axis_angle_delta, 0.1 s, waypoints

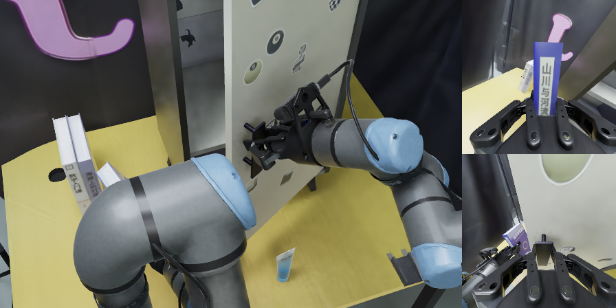R 409 71 557, 71 41 -58, 50 -87 0, 33. L 468 290 316, 93 20 -31, 31 -86 40, 37. Camera -190 322 1307, 60 -20 -77, -32 -95 0

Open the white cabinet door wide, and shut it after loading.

right position: -1.2 -0.7 0.0; rotation: -0.01 0.00 1.00 2.5; gripper: 0.0
left position: -0.6 -1.4 0.3; rotation: -0.92 -0.07 0.39 2.3; gripper: 0.0
